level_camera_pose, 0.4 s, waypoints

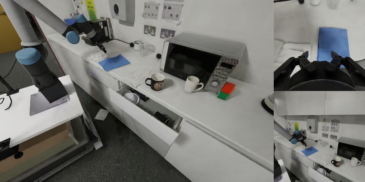R -309 405 991, 34 91 25, 59 0 -81, 85. Camera 509, 0 68 73, 100 0 0
R423601498534591525559500419085

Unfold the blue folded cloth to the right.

R423603498534591525560499420085
